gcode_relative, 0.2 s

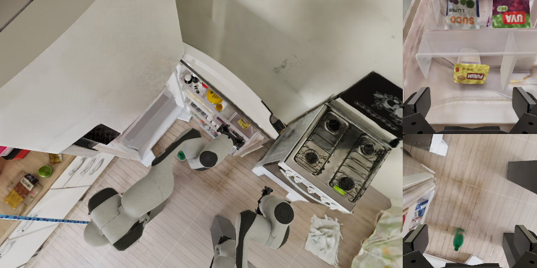R 337 -293 315, 3 1 -100, -100 0 -3, 85. L 604 -68 327, 59 -24 -77, 37 93 0, 80. Camera 339 8 1475, 17 7 -98, 36 -93 0

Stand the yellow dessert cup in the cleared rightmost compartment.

M2
